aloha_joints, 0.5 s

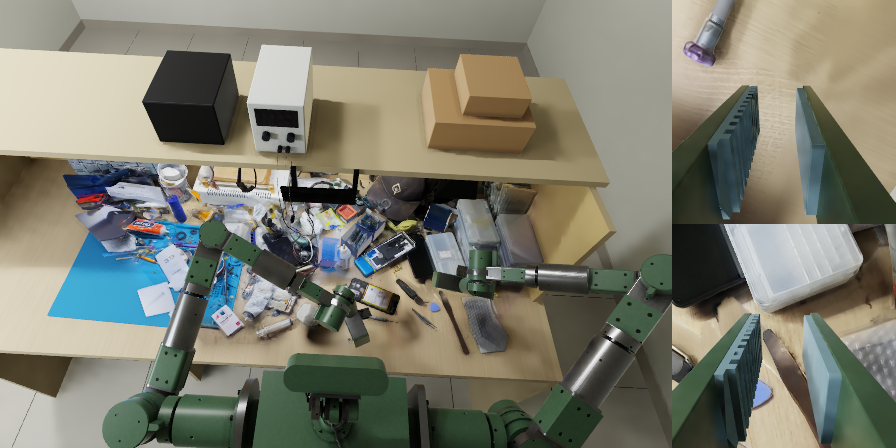R joints 38 59 -42 -119 79 57 97, 437 -352 100, 46 -7 -88, -18 -98 -1, 21. L joints -19 101 12 -105 -97 64 -48, 304 -59 47, 7 -15 -99, -92 -40 0, 19. Camera -108 11 1195, 56 0 -83, 4 -100 3
[-0.332, 1.766, 0.218, -1.827, -1.696, 1.111, -0.834, 0.22, 0.656, 1.036, -0.740, -2.068, 1.377, 1.003, 1.702, 0.24]

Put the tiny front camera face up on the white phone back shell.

[-0.306, 1.756, 0.203, -1.814, -1.726, 1.128, -0.505, 0.20, 0.656, 1.036, -0.740, -2.068, 1.377, 1.003, 1.702, 0.23]
